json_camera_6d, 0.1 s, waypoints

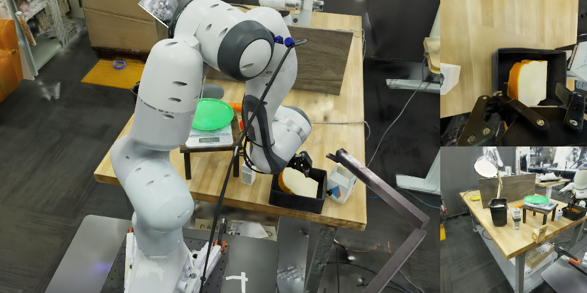R 228 93 1310, 41 60 69, 89 -10 -44, 88. Camera 1017, 0 -75 -66
{"arm": {"position": [0.228, 0.093, 1.310], "rotation": [0.190, -0.795, 0.577, 0.893, -0.104, -0.438], "gripper": 0.088}}

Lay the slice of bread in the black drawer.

{"arm": {"position": [0.229, 0.103, 1.327], "rotation": [0.187, -0.793, 0.580, 0.918, -0.070, -0.391], "gripper": 0.087}}
